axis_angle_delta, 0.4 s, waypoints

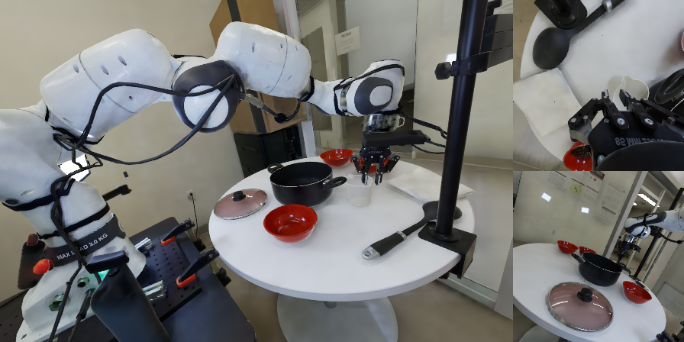R 718 -260 79, -9 9 -99, -63 77 13, 32. Camera 128 -522 399, 51 80 -33, 77 -59 -23

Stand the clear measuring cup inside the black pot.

position: 0.5 -0.2 -0.6; rotation: -0.34 -0.94 0.07 1.1; gripper: 3.1
